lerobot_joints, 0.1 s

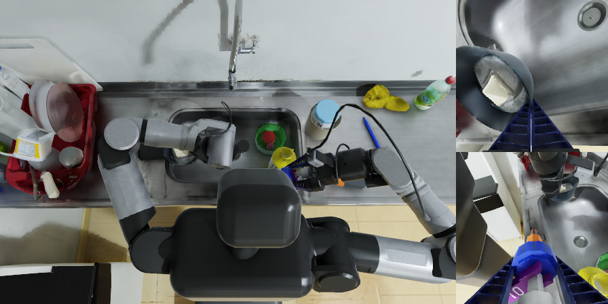R joints 20 -88 -30 -130 37 -65 31, 220 -156 315, -1 87 -50, 98 -10 -19, 56. L joints -105 49 -86 -119 86 94 22, 324 135 193, 22 30 -93, -43 -83 -37, 4. Camera -18 29 1218, 33 0 -94, -1 -100 0
{"right_j1.pos": 20.4, "right_j2.pos": -87.6, "right_j3.pos": -30.0, "right_j4.pos": -130.2, "right_j5.pos": 36.6, "right_j6.pos": -65.3, "right_j7.pos": 31.0, "right_grip.pos": 54, "left_j1.pos": -104.5, "left_j2.pos": 48.7, "left_j3.pos": -86.0, "left_j4.pos": -118.9, "left_j5.pos": 86.5, "left_j6.pos": 93.9, "left_j7.pos": 22.1, "left_grip.pos": 4}

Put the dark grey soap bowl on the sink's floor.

{"right_j1.pos": 20.4, "right_j2.pos": -87.6, "right_j3.pos": -30.0, "right_j4.pos": -130.2, "right_j5.pos": 36.6, "right_j6.pos": -65.3, "right_j7.pos": 31.0, "right_grip.pos": 15, "left_j1.pos": -97.1, "left_j2.pos": 44.6, "left_j3.pos": -87.1, "left_j4.pos": -110.4, "left_j5.pos": 80.2, "left_j6.pos": 90.1, "left_j7.pos": 27.5, "left_grip.pos": 0}
